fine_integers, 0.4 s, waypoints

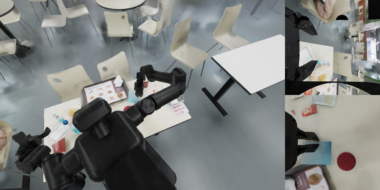R 287 -428 16, 0 0 -100, 66 75 0, 16. L 481 358 109, 79 -17 -59, -23 -97 -2, 108. Camera -237 -17 1055, 41 -35 -84, -65 -76 0
28713,-42820,1636,11067,29399,-46,1596,48119,35812,10877,27042,-3288,13812,10780

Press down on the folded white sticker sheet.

29362,-41947,2834,11103,29402,34,2200,48119,35812,10877,27042,-3288,13812,10780
